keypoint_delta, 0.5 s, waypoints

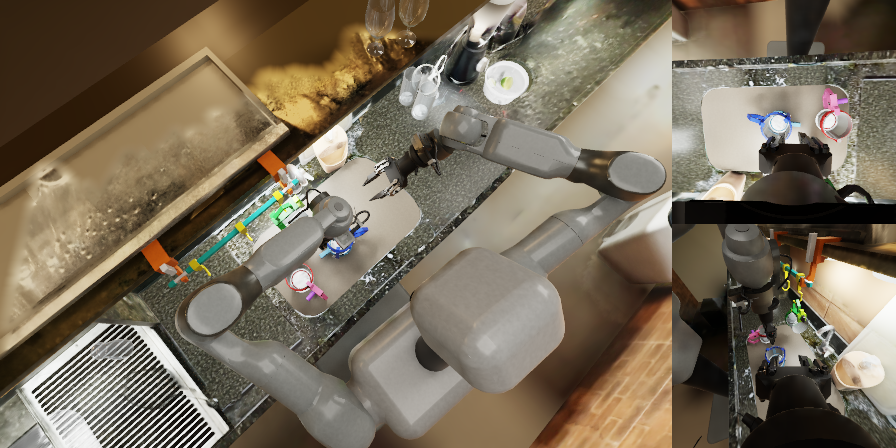R 93 1005 400, -65 71 -26, -37 -1 93, 49. L -22 1136 282, -1 100 1, -75 0 -66, 32. Camera 1272, 0 96 29, 100 0 0

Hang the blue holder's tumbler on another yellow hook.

R500500500502500496498500504 L500552502502501493509501499
